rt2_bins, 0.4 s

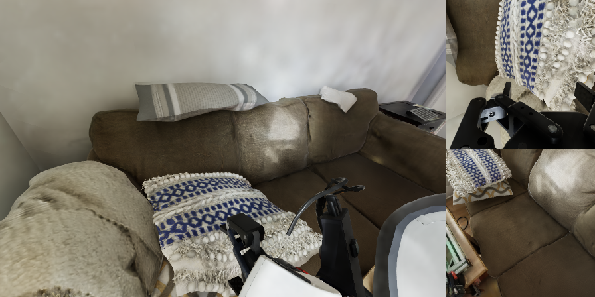R 269 565 603, 76 -4 -64, -64 14 -76, 89. Camera 148 672 937, 69 -45 -57, -51 -86 6

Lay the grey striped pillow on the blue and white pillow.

0 143 95 140 121 143 130 0
